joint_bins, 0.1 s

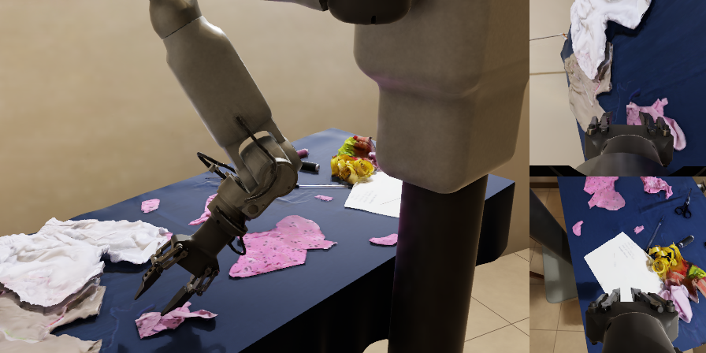R joints 28 -22 -80 117 20 -14 -65, 255 -379 150, 9 37 -93, 97 -25 0, 23. L joints -31 -73 141 -120 -136 -13 -73, 259 386 35, 32 63 -71, -32 -63 -70, 55. Camera -498 880 625, 66 -65 -39, -70 -71 0

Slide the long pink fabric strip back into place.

128 128 128 128 128 128 128 63 127 126 130 128 127 127 131 159
